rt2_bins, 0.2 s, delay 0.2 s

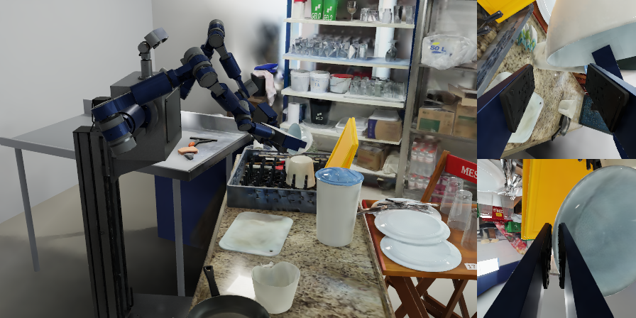R 571 76 309, 67 62 -40, -65 76 8, 6. L 494 149 283, 65 -59 -48, 26 -41 87, 50. Camera 521 -1774 918, -10 93 -34, 99 11 0

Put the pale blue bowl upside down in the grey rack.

0 128 128 128 128 128 128 255 127 127 127 128 128 128 106
